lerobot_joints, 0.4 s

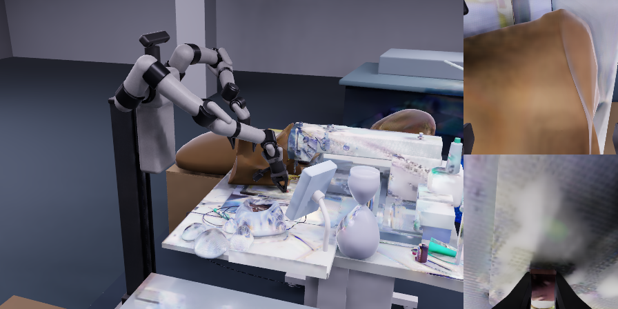R joints -47 -16 -65 -37 -91 -40 -36, 498 125 23, 28 11 -95, -27 96 4, 14. L joints -53 73 -73 -142 -7 57 -59, 305 171 169, 0 -1 -100, -100 3 0, 89. Camera 894 -1665 843, -31 89 -34, 94 33 0
{"right_j1.pos": -47.0, "right_j2.pos": -16.1, "right_j3.pos": -64.9, "right_j4.pos": -37.0, "right_j5.pos": -91.4, "right_j6.pos": -39.8, "right_j7.pos": -35.7, "right_grip.pos": 16, "left_j1.pos": -53.3, "left_j2.pos": 73.1, "left_j3.pos": -73.5, "left_j4.pos": -142.3, "left_j5.pos": -7.2, "left_j6.pos": 57.4, "left_j7.pos": -58.6, "left_grip.pos": 99}

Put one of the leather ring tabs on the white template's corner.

{"right_j1.pos": -46.8, "right_j2.pos": -16.6, "right_j3.pos": -64.3, "right_j4.pos": -36.4, "right_j5.pos": -92.2, "right_j6.pos": -40.4, "right_j7.pos": -34.6, "right_grip.pos": 0, "left_j1.pos": -53.3, "left_j2.pos": 73.1, "left_j3.pos": -73.5, "left_j4.pos": -142.3, "left_j5.pos": -7.2, "left_j6.pos": 57.4, "left_j7.pos": -58.6, "left_grip.pos": 99}
